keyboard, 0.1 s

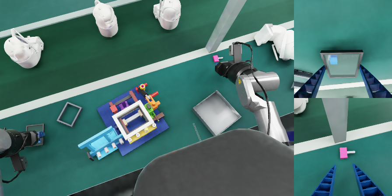R 350 829 462, -9 72 69, 99 0 13, 37. L -481 852 133, -3 97 25, -99 0 -13, 75. Camera 878, 0 94 33, 100 0 0

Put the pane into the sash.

L> r6 x41
